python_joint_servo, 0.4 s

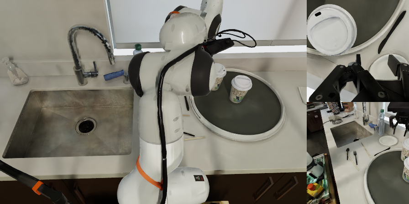R joints 6 23 -30 -93 12 113 -58, 622 -217 163, -2 1 -100, -51 86 2, 54. Camera -241 36 913, 65 -2 -76, -4 -100 0
arm.servo_j([0.099, 0.405, -0.516, -1.625, 0.214, 1.968, -1.009])
arm.gripper.move(0.054)

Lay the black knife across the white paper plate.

arm.servo_j([0.194, 0.315, -0.540, -1.895, 0.194, 2.172, -0.736])
